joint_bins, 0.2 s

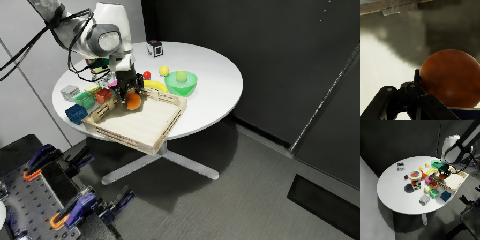R joints 18 31 -3 -125 4 153 98, 530 123 45, -3 -3 -100, 100 6 -3, 68. Camera 205 -412 490, 56 48 -68, 64 -77 -1

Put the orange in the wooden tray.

130 128 127 128 128 129 129 255
